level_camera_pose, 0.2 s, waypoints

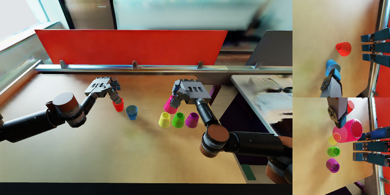R 156 497 465, -19 98 6, -47 -4 -88, 40, tips -98 -61 139, -111 -129 142, -72 -125 131, -45 -140 126. L -181 545 547, 23 97 3, -37 6 93, 91, tips -102 50 143, -128 160 144, -98 174 142, -67 185 140. Base. Head 0 45. Camera 721, 0 71 71, 100 0 0
R539624366481598506453496412040t500500500i500500500m500500500r500500500 L455636387523597503463506593091t500500500i500500500m500500500r500500500 B500500500 E500500

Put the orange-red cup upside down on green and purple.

R542624367495600507453504412038r500499500 L452638391507600505464498593093
